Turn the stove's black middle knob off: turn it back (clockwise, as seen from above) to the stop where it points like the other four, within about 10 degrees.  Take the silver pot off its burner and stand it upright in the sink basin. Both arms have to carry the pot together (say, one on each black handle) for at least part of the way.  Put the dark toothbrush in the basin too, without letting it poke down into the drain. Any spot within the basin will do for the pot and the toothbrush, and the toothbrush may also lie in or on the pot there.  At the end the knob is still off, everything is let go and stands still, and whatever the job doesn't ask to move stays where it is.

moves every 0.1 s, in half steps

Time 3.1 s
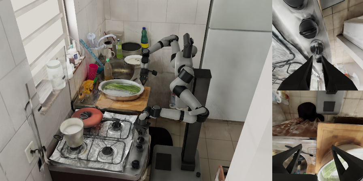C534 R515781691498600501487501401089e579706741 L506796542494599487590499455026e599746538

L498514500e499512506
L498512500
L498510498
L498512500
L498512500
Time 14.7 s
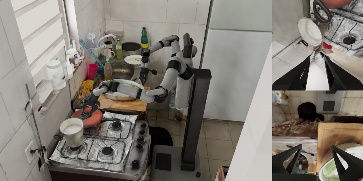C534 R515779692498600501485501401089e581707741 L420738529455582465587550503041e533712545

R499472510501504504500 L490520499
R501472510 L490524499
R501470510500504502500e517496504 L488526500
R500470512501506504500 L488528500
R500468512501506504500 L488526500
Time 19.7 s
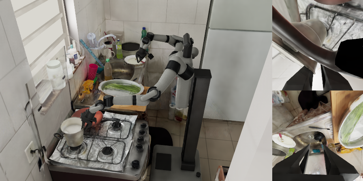C534 R505745717478597512452500412041e594713742 L413768525456583465588548503017e524720557

hold
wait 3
L498488500
L500476500
L510448503500502498490
L519424505
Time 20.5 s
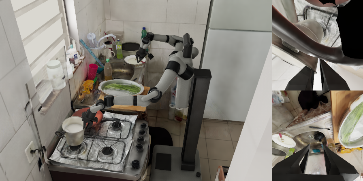C534 R505745717478597512452500412041e594713742 L416768527459585467590544502010e527720554

L533388503499506494489
L544352494497510492492
L550328483493510495492
L521358475493504505492
L524364482494504503492
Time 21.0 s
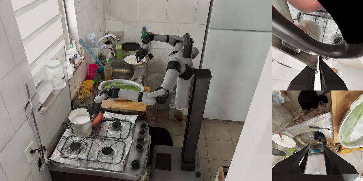C534 R505745717478597512452500412041e594713742 L428752528469591471595530495008e536712542

L525384494496506501492
L526384498496506501493
L501402490496500511493e513446490
L492416487496498513493e506456497
L484426488496498515493
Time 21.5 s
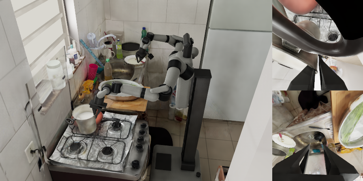C534 R505745717478597512452500412041e594713742 L434745529475592472597524490008e539705539

L484432488498496514493
L484432490498496514493
L483432492498498514493
L485440492498498512493
L491462493499498508493
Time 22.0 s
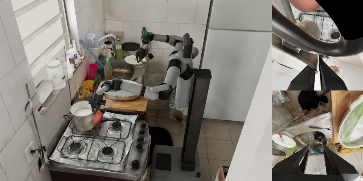C534 R505745717478597512452500412041e594713742 L432737529470591471595529491008e539703539

L497486494
L502504498
L502508500
L502506500
hold
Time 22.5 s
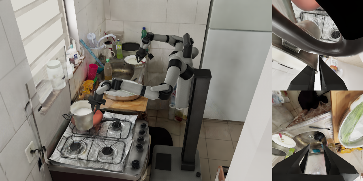C534 R505745717478597512452500412041e594713742 L432737528469591471595529491008e539703539

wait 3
L497498508500504500493e500498500
L492496529498516500493e500496500
L486492559496532501493e500492502
L479482594496548503493e498488502
L480476624497560505493e497484505
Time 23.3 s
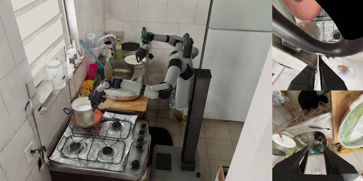C534 R505745717478597512452500412041e594713742 L430737539464590475591527469008e539701540

L487474645499568506493e497482507
L503478661501574504493e497482507
L523482668500578502493e497480507
L539486670500580500493e497480508
L556488664504578497493e495480509
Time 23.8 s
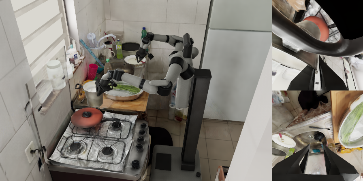C534 R505745717478597512452500412041e594713742 L433734573455589497557527423008e539697541

L571488653506576497493e497482508
L581490638507570495493e497484507
L584494617507562493493e497486507
L576498592507552493493e497490507
L562498568507538493493e497494505
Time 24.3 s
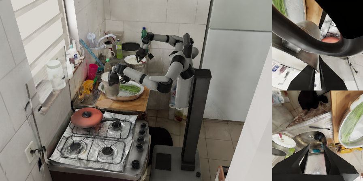C534 R505745717478597512452500412041e594713742 L453733603465591523505526404008e539692542

L541498547507524493493e497498505
L520500527505512495493e496500503
L508502515505504495493
L508506513505502495493
L508506515505502495493
L506506513507502495493
L506504513507502495493
